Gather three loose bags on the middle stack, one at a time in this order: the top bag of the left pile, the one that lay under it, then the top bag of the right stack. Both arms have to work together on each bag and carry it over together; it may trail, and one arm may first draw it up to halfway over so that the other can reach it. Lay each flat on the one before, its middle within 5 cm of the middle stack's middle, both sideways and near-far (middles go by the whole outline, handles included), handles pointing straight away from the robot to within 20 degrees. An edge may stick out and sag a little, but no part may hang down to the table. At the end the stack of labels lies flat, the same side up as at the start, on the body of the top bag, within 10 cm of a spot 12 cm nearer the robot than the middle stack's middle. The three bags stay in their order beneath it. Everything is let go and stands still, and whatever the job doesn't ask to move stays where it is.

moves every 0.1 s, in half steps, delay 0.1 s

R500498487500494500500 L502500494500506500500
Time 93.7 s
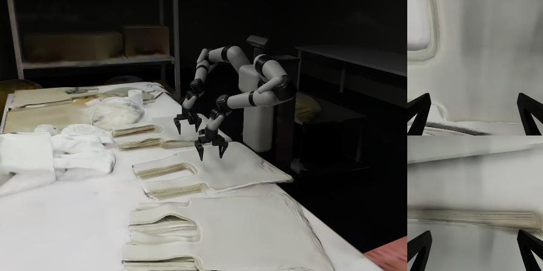C520 R480684762502600502405503468089e509595829 L508682670499600497593502536089e577594641

R503496475500488500500 L506500489499514497500
R501496468500484500500 L509500482497518497500
R504496465498482499500 L511500476497516497500
R504496472500484500500e487484478 L509498482499514497500e509470510
R504496472500484500500e485480476 L511498481497514497500e507468511
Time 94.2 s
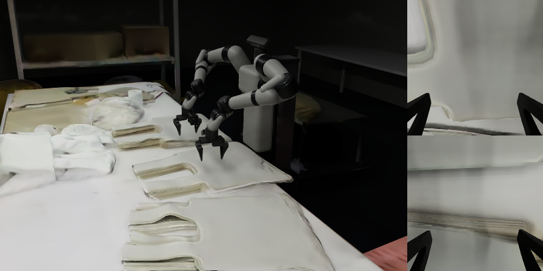C520 R480683757502600503408503460089e506596827 L509683669501600497597500525089e579591641

R498492463497482501500 L502494482496514499500
R497490461497482503500 L497492484497518501500
R504496465500482500500 L509500482499518497500
R504498472500484500500 L513502481498514495500
R505496470500484500500e487488476 L509498480497512497500
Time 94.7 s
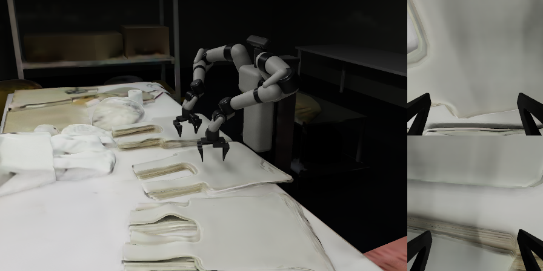C520 R480682750501600502414502449089e503594822 L510682665502600496599499511089e582587643

R504496472500484500500e487486476 L511498483497514497500
R502492465498482499500 L514500479497516497500
R501494462498482499500 L512500479498516495500e507480509
R504496472500486500500 L511500483497514497500e505482508
R502494471499484502500 L502494482498514499500
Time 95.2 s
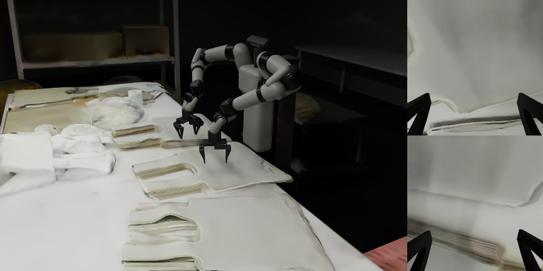C520 R480682743502600502421503439089e500593817 L513683661504600494600495499089e584584644

R503494469500482500500 L502494490500518500500
R503496467500482500500 L504496482497518497500
R503496467500482500500e487492472 L507496475495516496500
R502494471500484500500e490490475 L507498481497514497500
R504494472500484500500 L507496481498514499500
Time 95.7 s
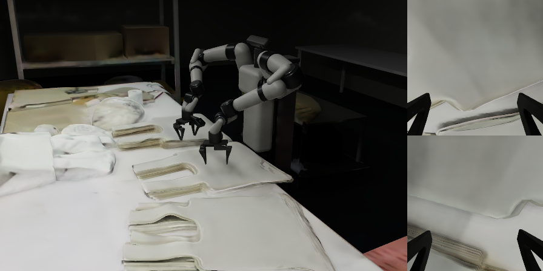C520 R480681736501600502429502430089e497593813 L513683659505600493599494484089e585583644

R507496469500484500500 L507496479496516499500
R505496468500482500500 L506496477496516499500
R503496467500482500500 L508496477497516497500
R503498474500484500500 L507496479497514497500
R502494471500484500500 L507496479497514497500
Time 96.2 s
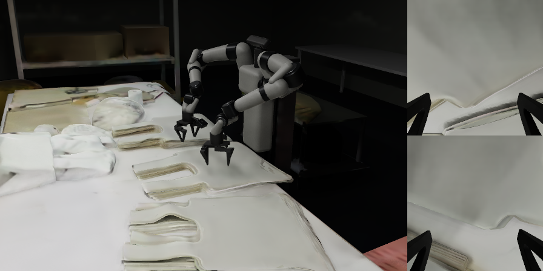C520 R481680729502600501438502422089e495593808 L515683656506599491595492471089e586582645

R505494470500484500500 L507496479497516497500
R501494467499482502500 L508496477496516499500
R503496467500482500500 L508496477496516499500
R503496474502484501500 L507496481498514499500
R503494474501484503500 L505496481498514499500
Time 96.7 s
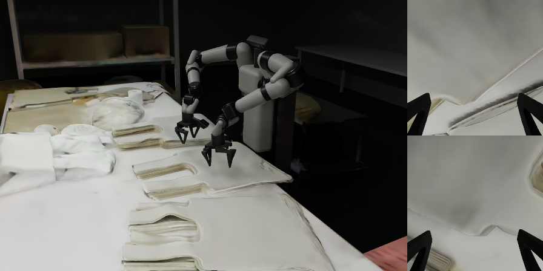C520 R481679722502600501448502415089e493594803 L517683652507599489590489459089e587582645

R504494472500482500500 L505496481496514499500
R503494469500482500500 L506496479497516497500
R501496468500484500500 L507496479497516497500
R506498472502484501500 L505496481498514499500
R504496472501484503500 L505498485498514499500
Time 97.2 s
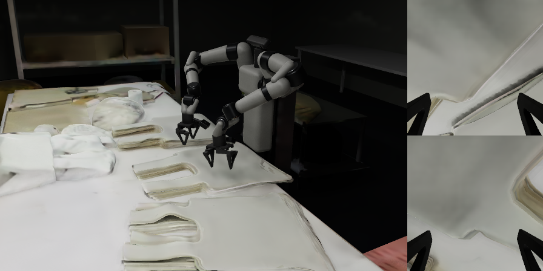C520 R481678715501600501458501409089e491595799 L518683649508599487584486448089e587581645

R504496472500482500500 L506496479496516499500
R503494467500482500500 L507496479497518497500
R503494469500484500500 L507496479499516497500
R507498475502484501500 L504498482498514499500
R503496474501484503500 L504498482498514499500
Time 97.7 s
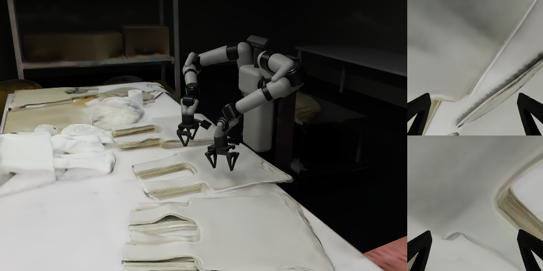C520 R482677708501600501470501405089e489596793 L520683645508599485576484437089e587581645

R504498472502484501500 L508498484499516497500
R505496468500482500500 L507498481497518497500
R505496468500482500500 L506498483497518497500
R507498475500484500500 L505498485498514499500
R505498474500484500500 L505498485498514499500
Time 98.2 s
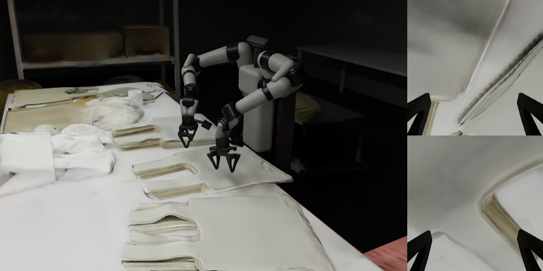C520 R482676701501600500482500402089e488597788 L521683641507598482566482428089e587581645

R503498474502484501500 L508498484499516497500
R503498469502482501500 L507498481499516497500
R507496469500482500500 L507498481499516497500
R507498475500484500500 L507498486499516497500
R504498476501484503500 L507500486499516497500
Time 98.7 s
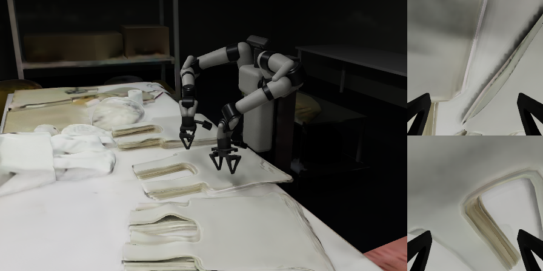C520 R482675694501600500494500400089e487599782 L522682638506598481556480420089e587581645

R503498474501484503500 L507500486499516497500
R505498468500482500500 L508500484497516497500
R505498468502482501500 L507500486497518497500
R504500476502486501500e502494471 L507500488499516497500
R507498475500486500500e504492472 L507500488499514496500
